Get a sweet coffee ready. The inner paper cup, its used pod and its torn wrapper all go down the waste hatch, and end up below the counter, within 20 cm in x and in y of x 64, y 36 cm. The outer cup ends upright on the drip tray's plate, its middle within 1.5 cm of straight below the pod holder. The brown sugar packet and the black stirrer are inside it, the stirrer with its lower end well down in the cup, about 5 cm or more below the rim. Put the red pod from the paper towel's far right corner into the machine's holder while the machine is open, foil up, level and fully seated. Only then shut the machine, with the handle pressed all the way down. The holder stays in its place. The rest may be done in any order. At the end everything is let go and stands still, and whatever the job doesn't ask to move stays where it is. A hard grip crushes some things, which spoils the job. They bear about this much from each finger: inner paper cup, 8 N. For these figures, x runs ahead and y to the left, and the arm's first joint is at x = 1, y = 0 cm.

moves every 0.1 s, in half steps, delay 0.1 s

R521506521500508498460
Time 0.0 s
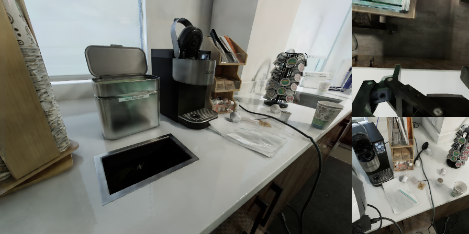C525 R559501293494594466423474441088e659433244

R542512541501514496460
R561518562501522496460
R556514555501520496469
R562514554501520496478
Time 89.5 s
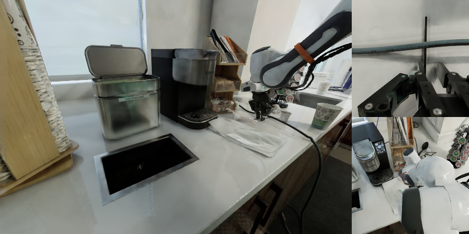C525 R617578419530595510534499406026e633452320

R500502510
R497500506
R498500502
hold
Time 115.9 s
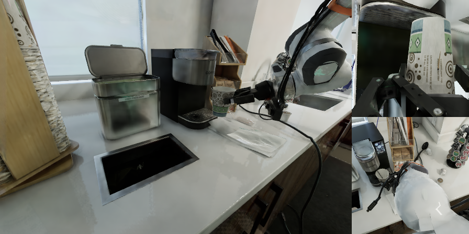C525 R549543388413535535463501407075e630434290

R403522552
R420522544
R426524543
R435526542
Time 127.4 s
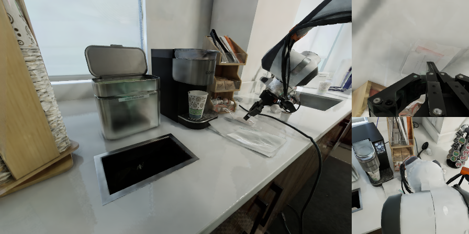C525 R593576413454587519456497410000e626446312

R488512522506500499500
R489512519506500499500
R492510513
R495506507
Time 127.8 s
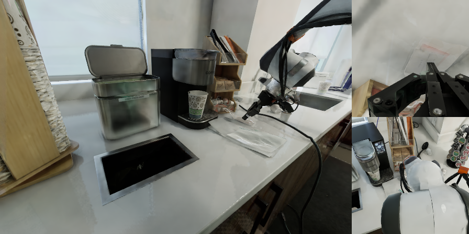C525 R592577415454586521456499410000e626447313

R500506502
R502506498
R503504496
R503504496
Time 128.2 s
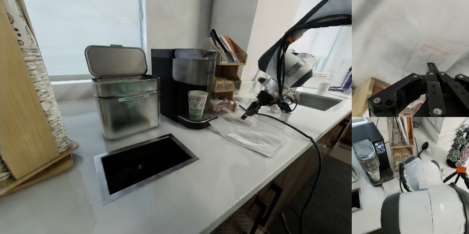C525 R591577416454586522456500410000e625448313

R513504496
R521504495
R527504494
R533504493
R536504491
R538504490
R538504488
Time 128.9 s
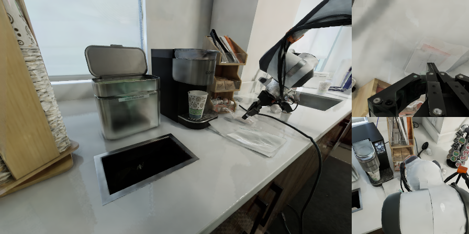C525 R593577417455586523456501410000e626448314

R537504484
R531504483
R523504479
R518504478
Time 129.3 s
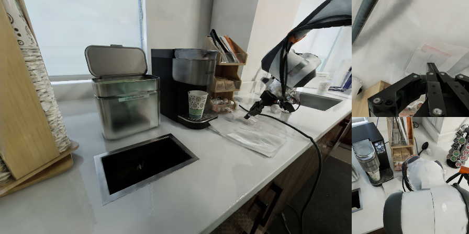C525 R596577418455586524456502410000e626448314

R514504478
R514504478
R514504478
R514504478
R512504478
R512504478
R509502479
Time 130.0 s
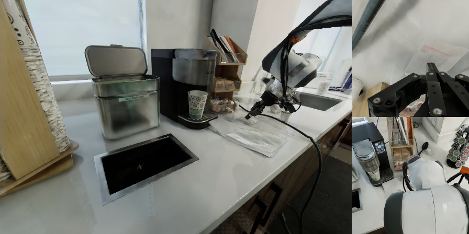C525 R597577418455586524456502410000e627448314

R507502479
R505502481
R505502481
R505502481
R505470479496498501540
R506438477496498501540
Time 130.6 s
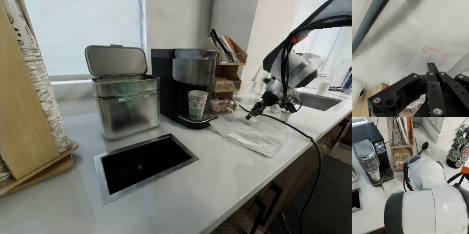C525 R598577418455586524456501410003e627447313

R513400457496498499540
R515364442496498501540
R514338423498500502540
R507368430497502504540
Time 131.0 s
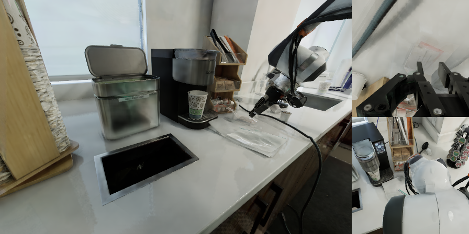C525 R601569415456587522457501410034e629443308

R510368423497502504540
R504410436497502504540
R501440452496502501531
R497462467496502501522
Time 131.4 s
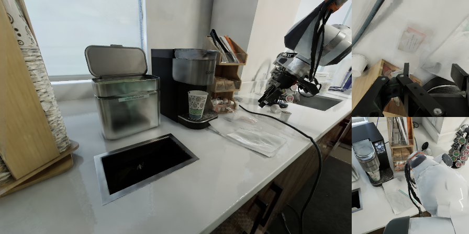C525 R603554408455587523457502410070e634435295

R494476477496500501513
R493480483
R492480487
R493478491
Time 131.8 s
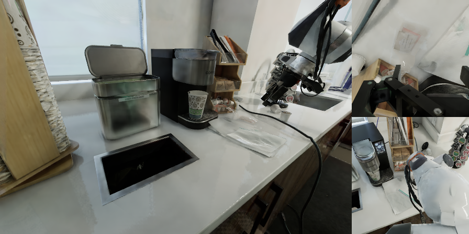C525 R603553406455587522457501410088e635434292

R495480493
R499488496
R501496496
hold
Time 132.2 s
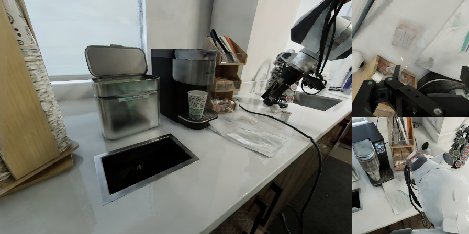C525 R602550405455586522457500410088e635433291

R502504500
R500504502
R499502504
R499502504
R499502504
R499502504
R499502504
R499502504
R499502504
R501502504
R501502504
R501502504
R501502504
R501502504
R501502504
R501500504
R499500506
R499500506
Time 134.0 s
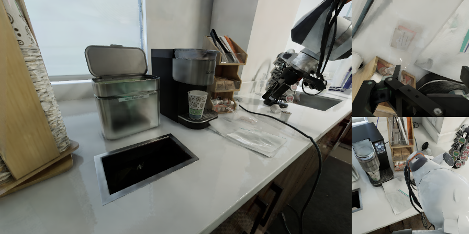C525 R602550404455587521457499410088e635433290

R499500504
hold
hold
hold
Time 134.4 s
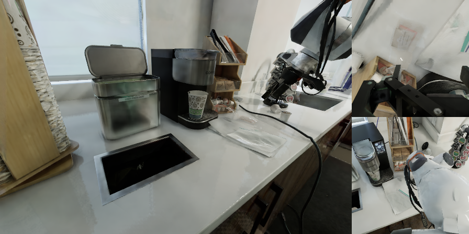C525 R602550405455587521457499410088e635433291

hold
hold
hold
hold
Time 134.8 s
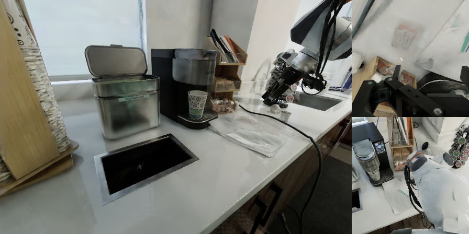C525 R602550405455587521457499410088e635433291

done
